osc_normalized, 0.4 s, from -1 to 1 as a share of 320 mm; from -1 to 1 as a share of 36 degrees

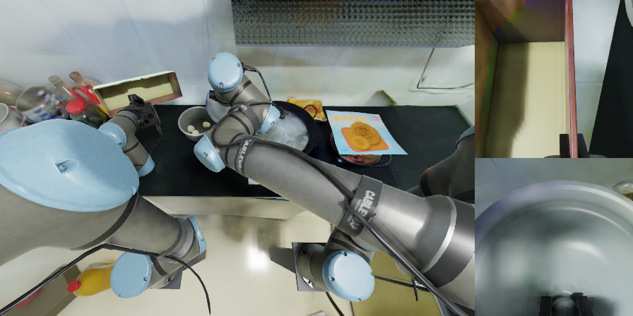R 576 48 296, 58 2 -81, -13 -98 -12, 22. L 603 408 249, 88 10 -46, -44 -16 -88, 5. Camera 79 7 773, 46 1 -89, 1 -100 0

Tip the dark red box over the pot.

[0.000, 0.000, 0.000, 0.000, 0.000, 0.000, 0.99, -0.175, 0.007, -0.083, -0.491, 0.234, 0.434, 0.99]
